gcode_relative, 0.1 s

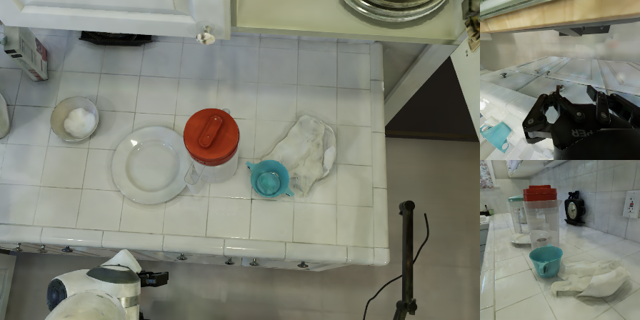R 256 101 147, 15 -39 -91, 4 92 -39, 70. Camera 229 -123 1378, 27 0 -96, 2 -100 0

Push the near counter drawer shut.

M2
